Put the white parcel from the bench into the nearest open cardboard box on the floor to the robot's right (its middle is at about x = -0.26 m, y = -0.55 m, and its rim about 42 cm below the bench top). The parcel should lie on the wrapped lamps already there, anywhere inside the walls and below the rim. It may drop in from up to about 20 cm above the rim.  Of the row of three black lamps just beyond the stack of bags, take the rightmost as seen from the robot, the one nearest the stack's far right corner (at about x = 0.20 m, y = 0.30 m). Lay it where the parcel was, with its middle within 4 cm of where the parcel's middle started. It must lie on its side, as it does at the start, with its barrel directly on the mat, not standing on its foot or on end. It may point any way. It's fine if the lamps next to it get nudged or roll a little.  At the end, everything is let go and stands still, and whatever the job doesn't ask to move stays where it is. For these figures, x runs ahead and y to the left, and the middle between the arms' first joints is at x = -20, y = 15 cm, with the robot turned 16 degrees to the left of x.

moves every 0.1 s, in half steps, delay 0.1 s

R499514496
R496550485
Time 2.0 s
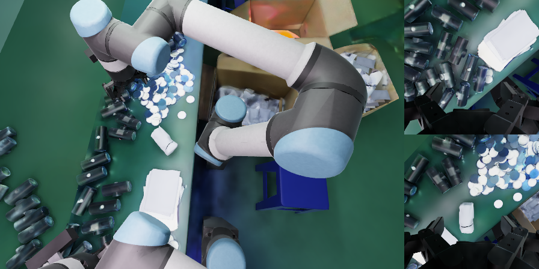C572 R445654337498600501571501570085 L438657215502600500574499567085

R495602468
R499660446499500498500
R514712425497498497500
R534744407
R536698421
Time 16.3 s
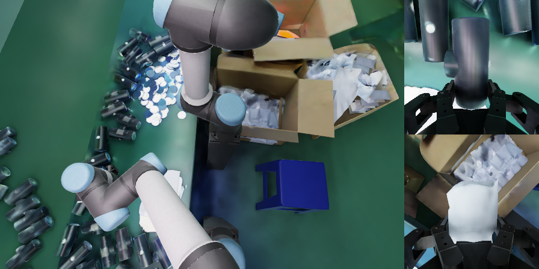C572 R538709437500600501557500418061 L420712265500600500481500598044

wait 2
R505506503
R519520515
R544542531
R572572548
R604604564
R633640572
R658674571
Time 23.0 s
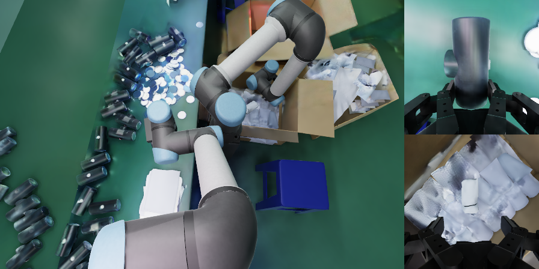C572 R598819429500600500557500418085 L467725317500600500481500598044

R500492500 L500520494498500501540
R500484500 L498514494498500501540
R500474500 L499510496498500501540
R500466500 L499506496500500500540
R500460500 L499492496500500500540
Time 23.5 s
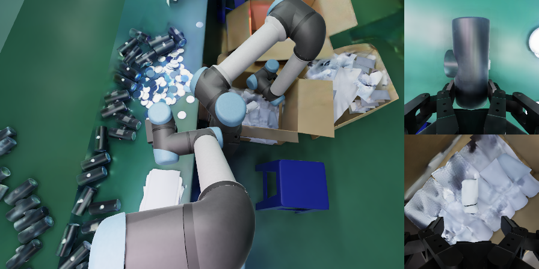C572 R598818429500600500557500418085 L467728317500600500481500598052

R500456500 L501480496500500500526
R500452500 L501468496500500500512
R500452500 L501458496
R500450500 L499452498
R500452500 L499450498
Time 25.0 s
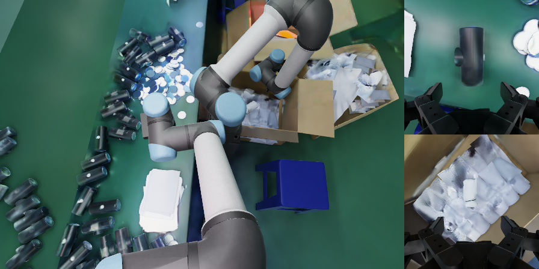C572 R598798429500600500557500418085 L467711317500600500481500598085

L499492498
L500494500
L500496500
hold
hold
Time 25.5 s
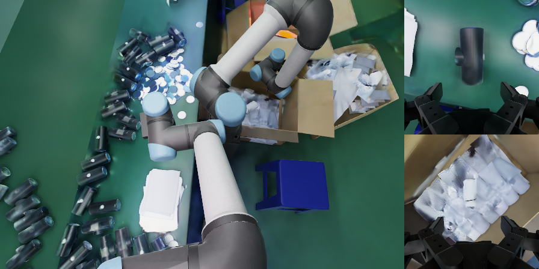C572 R598797429500600500557500418085 L467710317500600500481500598085

hold
hold
hold
hold
hold
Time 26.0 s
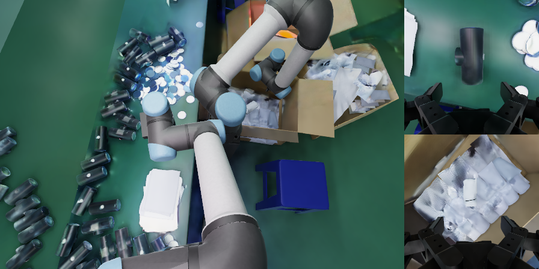C572 R598797429500600500557500418085 L467710317500600500481500598085

hold
hold
hold
hold
hold
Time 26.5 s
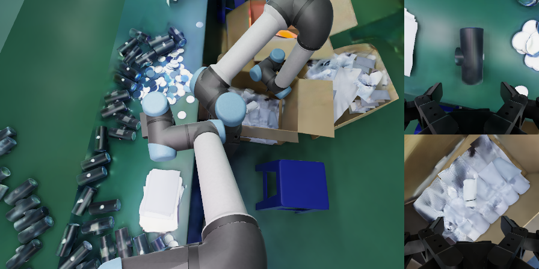C572 R598797429500600500557500418085 L467710317500600500481500598085

hold
hold
hold
hold
hold
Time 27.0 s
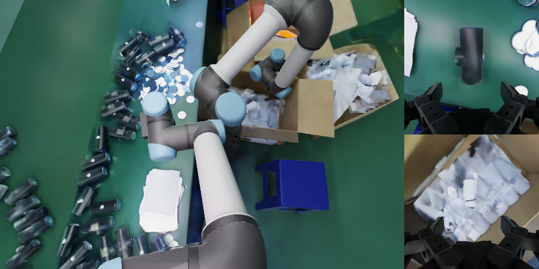C572 R598797429500600500557500418085 L467710317500600500481500598085

done
